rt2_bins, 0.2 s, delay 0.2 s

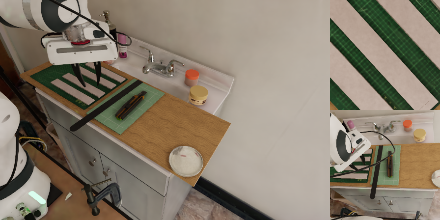R 346 79 78, 2 -2 -100, 71 -70 3, 38. Camera -36 -420 533, 63 34 -70, 53 -85 7

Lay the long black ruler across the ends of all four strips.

0 136 112 128 128 129 83 139
